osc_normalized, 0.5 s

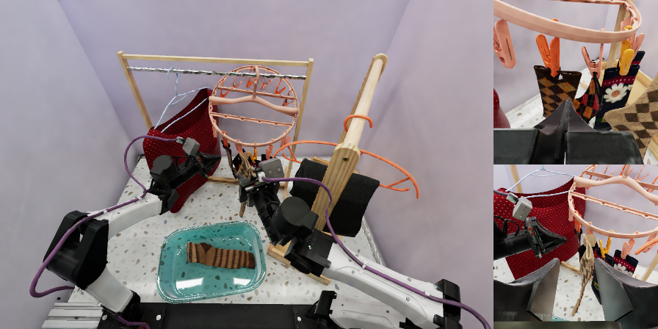R 263 -64 419, 91 38 19, 38 -92 2, 44. L 445 55 302, 68 -72 13, -73 -69 3, 0. Camera -121 -67 851, 69 2 -72, 1 -100 -1

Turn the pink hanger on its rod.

[0.000, 0.000, 0.000, 0.000, 0.000, 0.000, 0.00, 0.208, -0.229, 0.074, -0.022, -0.030, -0.014, 1.00]
